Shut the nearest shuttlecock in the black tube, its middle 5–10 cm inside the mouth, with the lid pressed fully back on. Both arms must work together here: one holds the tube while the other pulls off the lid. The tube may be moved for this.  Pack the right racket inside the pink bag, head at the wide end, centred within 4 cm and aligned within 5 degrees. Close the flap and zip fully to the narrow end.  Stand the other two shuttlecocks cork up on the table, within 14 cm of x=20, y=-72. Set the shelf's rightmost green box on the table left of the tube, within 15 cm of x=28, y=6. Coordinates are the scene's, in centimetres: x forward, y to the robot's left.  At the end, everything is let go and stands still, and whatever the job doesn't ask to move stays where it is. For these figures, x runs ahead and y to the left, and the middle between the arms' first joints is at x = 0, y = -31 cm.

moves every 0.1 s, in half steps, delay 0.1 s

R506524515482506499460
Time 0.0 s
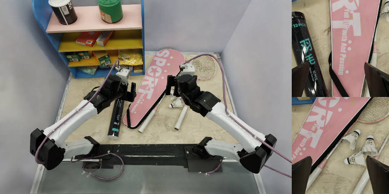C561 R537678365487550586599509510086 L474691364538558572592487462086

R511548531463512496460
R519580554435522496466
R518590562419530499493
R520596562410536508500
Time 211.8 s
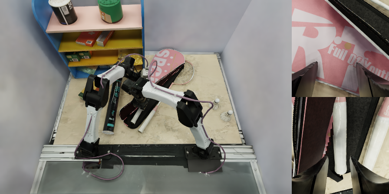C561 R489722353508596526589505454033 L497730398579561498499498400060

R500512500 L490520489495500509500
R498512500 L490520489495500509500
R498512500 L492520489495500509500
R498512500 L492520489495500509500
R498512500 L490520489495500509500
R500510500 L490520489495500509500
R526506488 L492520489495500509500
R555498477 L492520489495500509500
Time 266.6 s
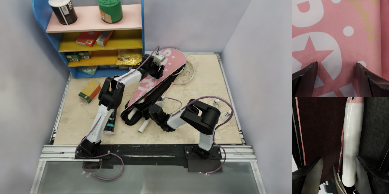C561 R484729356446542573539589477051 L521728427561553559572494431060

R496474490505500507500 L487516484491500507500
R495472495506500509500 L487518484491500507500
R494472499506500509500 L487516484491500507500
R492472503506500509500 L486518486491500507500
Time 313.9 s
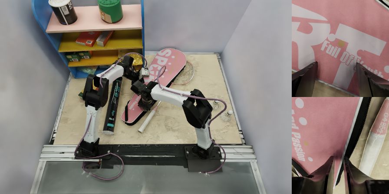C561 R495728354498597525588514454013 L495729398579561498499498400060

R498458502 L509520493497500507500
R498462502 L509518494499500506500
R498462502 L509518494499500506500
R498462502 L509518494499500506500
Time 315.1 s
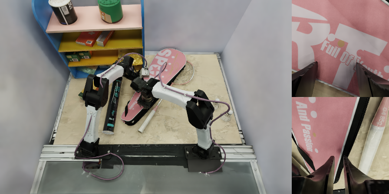C561 R494722355497596526587516454013 L495730398579562498499498400060

R500504502 L509518494499500506500
R500504502 L509518494499500506500
R500504502 L509518494499500506500
L509518494499500506500
L509518494499500506500
L509518494499500506500
L509518494499500506500
L509518494499500506500
R526498488 L509518494499500506500
R553494475 L509518494499500506500
R552494473 L509518494499500506500
R568490481504498499500 L509518494499500506500
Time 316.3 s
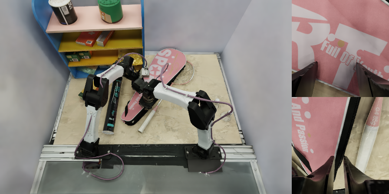C561 R500722352498596526587515453013 L495730398579562498499498400060

R572492493506494499500 L509518494499500506500
R594506491505492495500 L509518494499500506500
R570508495505492495500 L509518494499500506500
R563508512511488494500 L507510495499500506500
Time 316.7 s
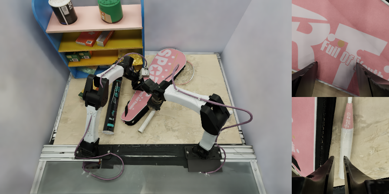C561 R510719351498596528586516452013 L495730398579562498499498400060

R563512526515484494500 L506504497499500506500
R578522534515482490500 L504498497499500506500
R566518530513486490500 L504498497499500506500
R561512537515484492500 L502488498497500507500
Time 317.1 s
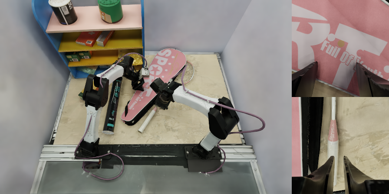C561 R522720355500594534587516454013 L495729398579562497499498400060

R559514539515482492500 L502480500499498506500
R572518545515480492500 L502472500
R559516537513484492500 L502474502
R552514544513484494500 L505460503
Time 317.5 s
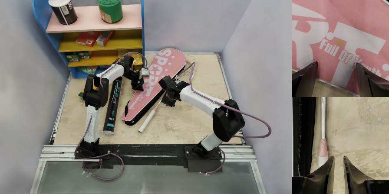C561 R530721360501592539589517458013 L495729398577563496498496400060

R548514549511482494500 L507446507
R553516556509484494500 L507436507
R559518566507486495500 L512436514508498497500
R551520567506484497500 L518438522511500494500
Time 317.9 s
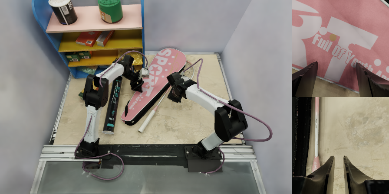C561 R542720370504589545590516460013 L492729394574567492499489401060

R533524557502482500500 L523440529515500492500
R529526566500482500500 L525440532518500489500
R522520577500482502500 L526440534520500489500
R515512581503482504500 L526440536522500488500
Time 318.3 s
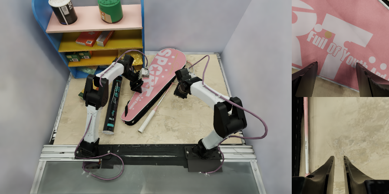C561 R549723376506589545591513461013 L492729393573568491499487401060

R520510586505484505500 L526442534520500489500
R521512584503484506500 L521448531518500489500
R516514578501486506500 L514458522515500492500
R521516584501486506500 L508468513511500492500
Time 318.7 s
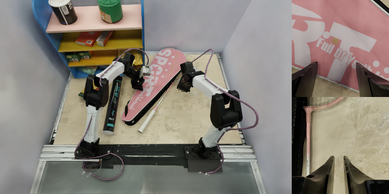C561 R555723388505589546591514462013 L494725396575566494499492400060

R521518582501486504500 L505474507507500495500
R518516574501486504500 L503476504505500495500
R524518575501486504500 L502484500
R526520575499486504500 L501494496
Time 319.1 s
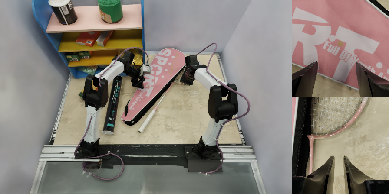C561 R561724400505588547591515462013 L495722398576565497500496400060

R523522567497486505500 L501502496
R525526569495488505500 L499506494
R526528565492486503500 L499506494
R520526560494486503500 L499506496
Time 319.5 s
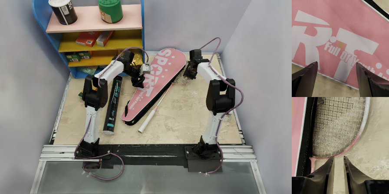C561 R567724412505587548591516463013 L495721398576564498499497400060

R515532556494488503500 L497508496
R507538543493488505500 L497508496
R497538535493488505500 L497508496
R490542528493488505500 L497508496
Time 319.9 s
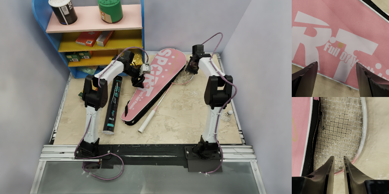C561 R571725422505587549592516463013 L495721398577564497499497400060

R487542520493488505500 L497508496
R483540521495488505500 L497508496
R484536515495490505500 L498506498
R483534511497490505500 L498504498
